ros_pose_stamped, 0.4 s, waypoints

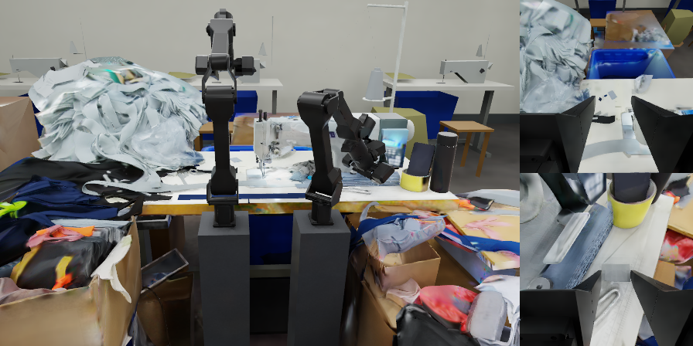R 190 -359 50, 28 -56 -78, -90 -43 0, 35. L 352 139 361, 77 0 -64, -1 -100 0, 48. Camera -944 91 525, 93 -5 -37, -5 -100 1
right_pose: {position: {x: 0.1896, y: -0.3586, z: 0.0497}, orientation: {x: 0.798, y: -0.502, z: 0.283, w: 0.175}}
right_gripper: {position: 0.0347}
left_pose: {position: {x: 0.3520, y: 0.1395, z: 0.3613}, orientation: {x: 0.905, y: -0.004, z: 0.426, w: 0.000}}
left_gripper: {position: 0.0475}

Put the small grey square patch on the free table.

right_pose: {position: {x: 0.1955, y: -0.2691, z: 0.0740}, orientation: {x: 0.845, y: -0.423, z: 0.302, w: 0.126}}
right_gripper: {position: 0.0249}
left_pose: {position: {x: 0.3520, y: 0.1395, z: 0.3613}, orientation: {x: 0.903, y: -0.003, z: 0.429, w: 0.000}}
left_gripper: {position: 0.0482}
